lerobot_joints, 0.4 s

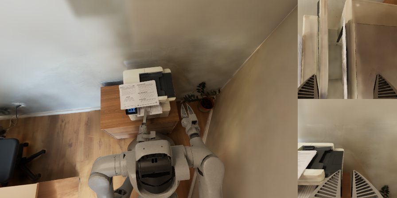R joints -128 3 8 -164 5 -18 6, 339 -259 423, 93 0 -37, 0 -100 1, 22. L joints 94 3 27 -99 97 16 21, 366 19 213, 96 -19 -21, -21 2 -98, 120. Camera -5 8 1465, 38 -2 -93, -10 -100 -2
{"right_j1.pos": -127.5, "right_j2.pos": 3.3, "right_j3.pos": 8.3, "right_j4.pos": -163.5, "right_j5.pos": 4.7, "right_j6.pos": -17.8, "right_j7.pos": 5.6, "right_grip.pos": 18, "left_j1.pos": 93.9, "left_j2.pos": 3.2, "left_j3.pos": 26.6, "left_j4.pos": -99.4, "left_j5.pos": 96.7, "left_j6.pos": 16.4, "left_j7.pos": 20.7, "left_grip.pos": 100}

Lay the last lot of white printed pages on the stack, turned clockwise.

{"right_j1.pos": -127.5, "right_j2.pos": 3.3, "right_j3.pos": 8.3, "right_j4.pos": -163.5, "right_j5.pos": 4.7, "right_j6.pos": -17.8, "right_j7.pos": 5.6, "right_grip.pos": 20, "left_j1.pos": 91.1, "left_j2.pos": 2.8, "left_j3.pos": 26.1, "left_j4.pos": -93.3, "left_j5.pos": 95.1, "left_j6.pos": 15.6, "left_j7.pos": 29.3, "left_grip.pos": 100}
